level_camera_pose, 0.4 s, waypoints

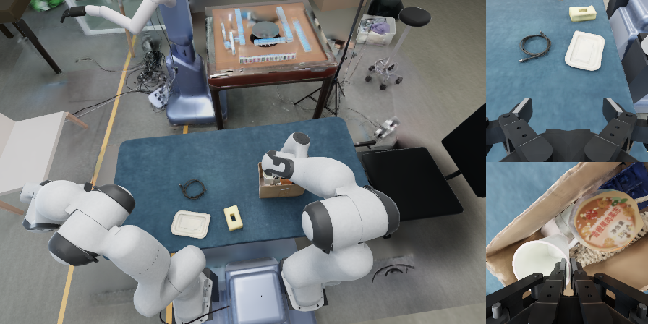R 136 1082 551, -20 98 1, 81 17 -56, 5. L -596 1037 387, 70 71 9, 13 0 -99, 85. Camera 1233, -2 86 50, 100 3 0
R534770388480598501581517444005 L351759347570571509513500401085

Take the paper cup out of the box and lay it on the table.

R535766387479598500581518444005 L351759347570571509513499401085
